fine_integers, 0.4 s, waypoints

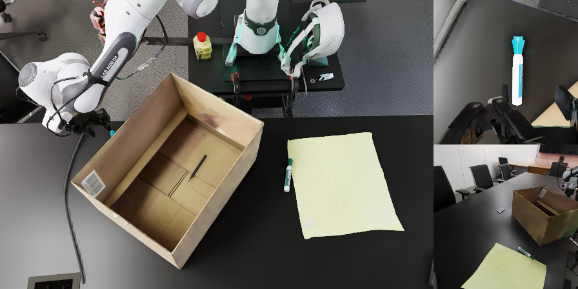R 405 -568 111, -5 24 -97, -24 94 25, 55. Camera 1000 -174 1149, -46 0 -89, 2 100 -1
40453,-56796,11148,3913,-30762,-3904,5485

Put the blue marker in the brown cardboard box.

40876,-56260,8074,4245,-30980,-3926,5488
